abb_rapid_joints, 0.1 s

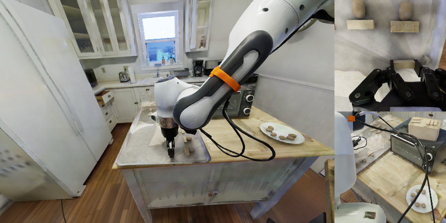R joints 4 39 22 -105 -23 140 -13, 579 266 19, -1 0 -100, -80 61 1, 47. Camera 298 483 428, 71 -53 -47, -63 -78 -7
MoveAbsJ [3.7,39.2,21.8,-105.1,-23.4,139.9,-12.8], vmax, fine, tool0;
g_MoveTo 46.8;

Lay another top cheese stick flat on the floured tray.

g_MoveTo 12.5;
